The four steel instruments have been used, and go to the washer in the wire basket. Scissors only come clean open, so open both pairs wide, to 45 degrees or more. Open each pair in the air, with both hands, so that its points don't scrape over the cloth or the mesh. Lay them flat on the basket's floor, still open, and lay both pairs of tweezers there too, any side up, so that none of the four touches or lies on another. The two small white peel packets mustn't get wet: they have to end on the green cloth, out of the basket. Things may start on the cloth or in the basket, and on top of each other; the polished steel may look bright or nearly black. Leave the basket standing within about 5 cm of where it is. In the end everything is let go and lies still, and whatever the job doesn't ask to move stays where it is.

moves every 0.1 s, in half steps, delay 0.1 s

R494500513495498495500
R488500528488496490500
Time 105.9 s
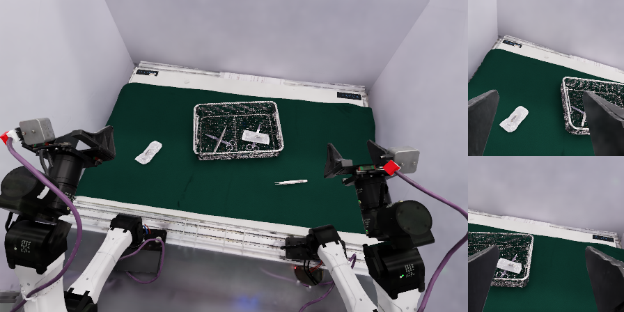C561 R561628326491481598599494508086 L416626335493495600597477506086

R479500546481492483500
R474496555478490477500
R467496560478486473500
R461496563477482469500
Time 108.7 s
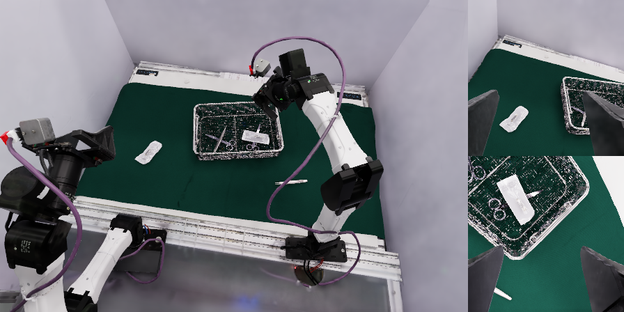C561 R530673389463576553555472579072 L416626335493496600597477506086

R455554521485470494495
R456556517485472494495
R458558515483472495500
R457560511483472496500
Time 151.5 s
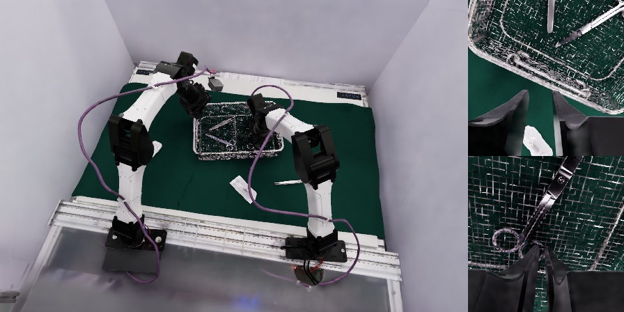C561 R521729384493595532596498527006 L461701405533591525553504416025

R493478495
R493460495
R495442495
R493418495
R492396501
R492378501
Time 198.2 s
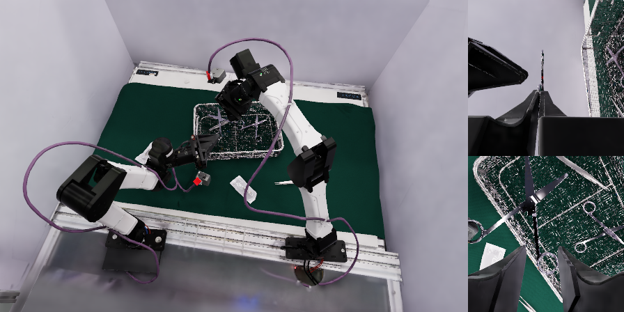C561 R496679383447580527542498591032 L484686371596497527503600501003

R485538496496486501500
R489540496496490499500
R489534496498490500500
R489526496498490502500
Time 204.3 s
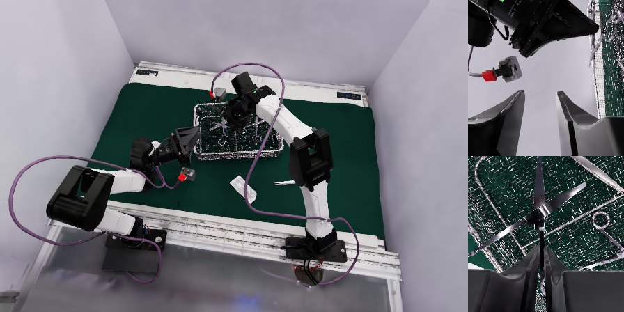C561 R498707388447581523542501591004 L467684375592496538503600503033

R524576535506516501497 L494514487494502501500
R521568533508514501497 L494514487494502501500
R519554530508514501497 L494514487494504501500
R514548526506512501497 L496512488494504501500
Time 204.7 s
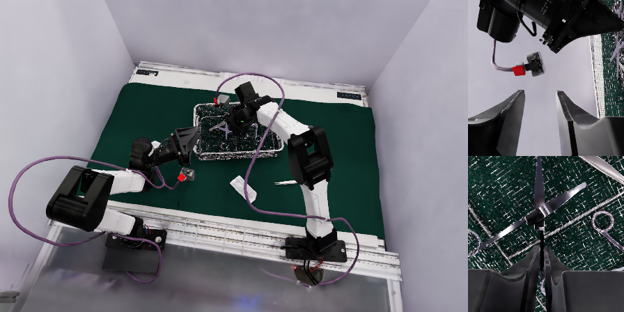C561 R500719389448581525545501589004 L466685374592496538503600503033

R512540524506510501497 L499510492
R511536521506510501497 L501508496
R514534514504510499497 L502506498
R514530514504508499497
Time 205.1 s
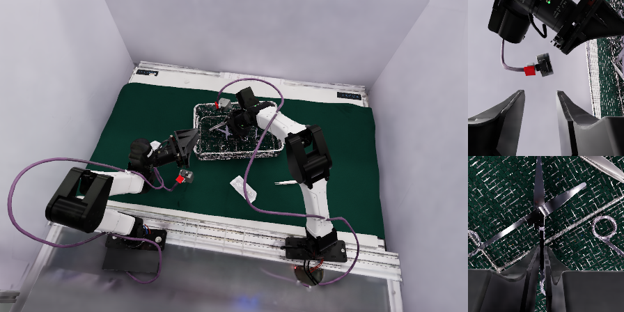C561 R500724391447581527546500589004 L466686373593497537503600502033

R512524514504508499497
R514524512502508500497
R516526510502508498497
R516528510502508498497
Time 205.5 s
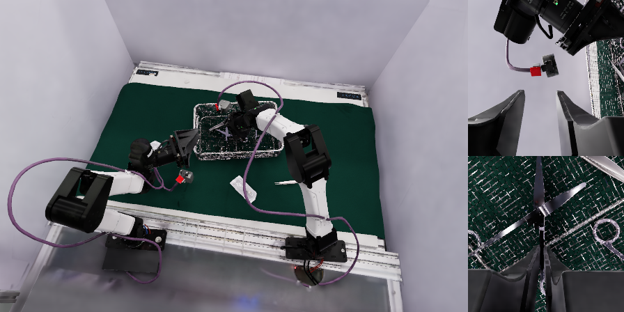C561 R499726391447580528546500589004 L466686373593497537503600502033

R516528510502508498497
R516522510502508498497
R515516508502508498497
R515510508502508498497
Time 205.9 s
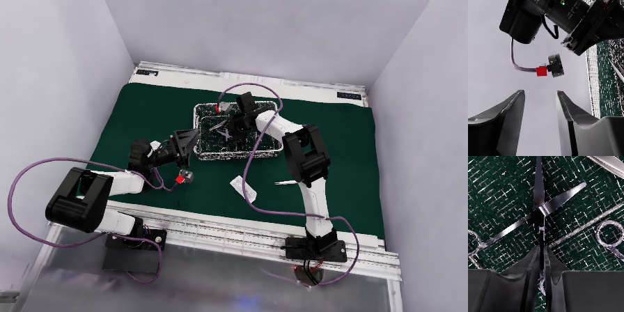C561 R499728391447580528546500589004 L466686373593497537503600501033

R515510508502508498497
R517510507500508498497
R517510507500508498497
R515508506500508498497
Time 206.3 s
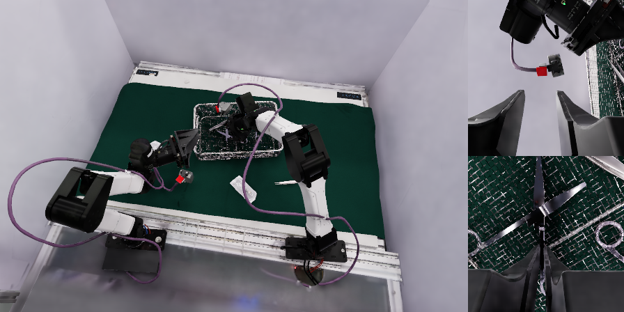C561 R500729392447580528547499588004 L466686373593497537503600501033

R511506504500506498497
R505502503
hold
hold
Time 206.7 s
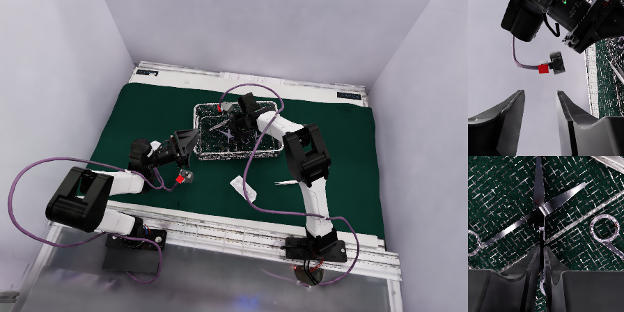C561 R501730392448580530549499587004 L466686373593497537503600501033

hold
R500500500500500500517
R500500500500500500517
R500500500500500500515
hold
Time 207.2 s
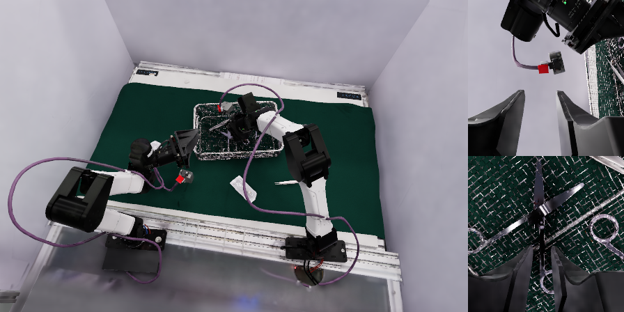C561 R501730392449580530549499587019 L466686373593497537503600501033

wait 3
R500490498
R500480498
R500464498
R500448498
R504420497
R504394499502498500500
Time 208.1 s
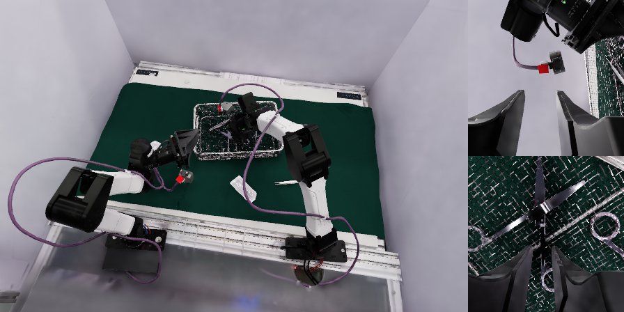C561 R501729392450581529550500587020 L466686373593497537503600501033

R533378489503492495500
R559370477505484491500
R583388461506478487500
R588410452506472485500
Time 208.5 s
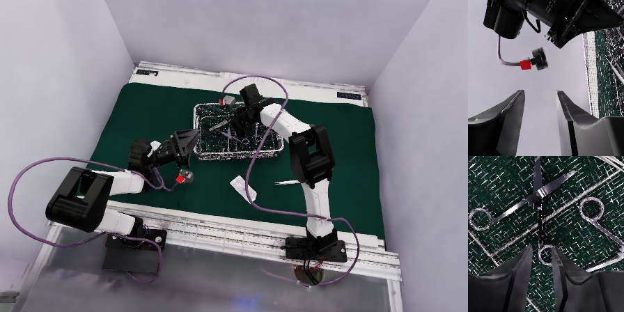C561 R508717391452583527548498588020 L466686373593497537503600501033

R585436445504468485500
R560464444498472488500
R559480436494470489500
R560482432495470491500
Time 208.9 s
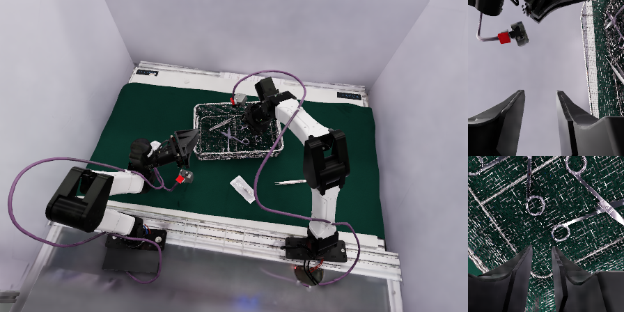C561 R520711387456586525539494592020 L466686373593497537503600501033

R569480423495466491500
R555470437499472494500
R551468436499470496500
R548474430497466496500
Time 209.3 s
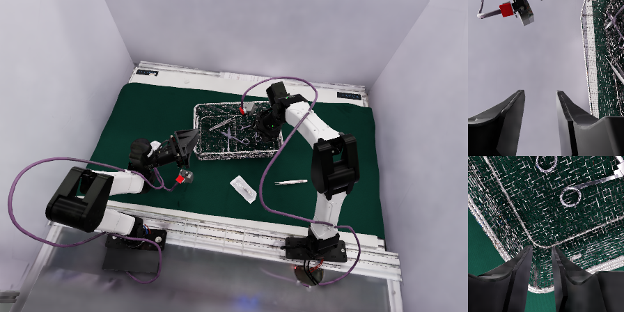C561 R531710380459589519530493595020 L466686373593497537503600501033

R558482416495464495500
R546480428495470497500
R543480425496468499500
R540482419494466501500
